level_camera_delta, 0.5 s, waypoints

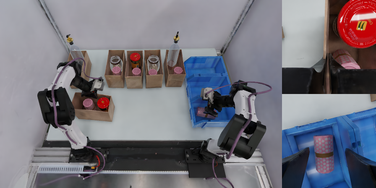R 337 828 410, -61 73 30, 25 -18 95, 72. L -274 835 479, 59 80 -7, -11 -1 -99, 3. Camera 951, -2 86 51, 100 2 0

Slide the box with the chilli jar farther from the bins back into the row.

R522506499497495495499 L462475527505434497497
